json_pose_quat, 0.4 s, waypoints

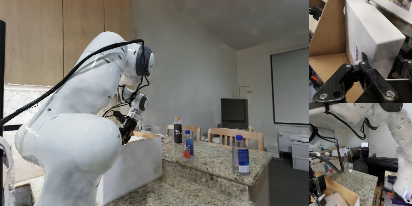R 369 402 231, -60 1 -80, 71 46 -53, 45. Camera -90 -342 455, 72 70 2, 70 -72 -3
{"arm": {"position": [0.369, 0.402, 0.231], "rotation": [0.275, -0.494, -0.809, 0.160], "gripper": 0.045}}

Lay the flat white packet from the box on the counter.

{"arm": {"position": [0.385, 0.409, 0.339], "rotation": [0.274, -0.468, -0.821, 0.181], "gripper": 0.001}}
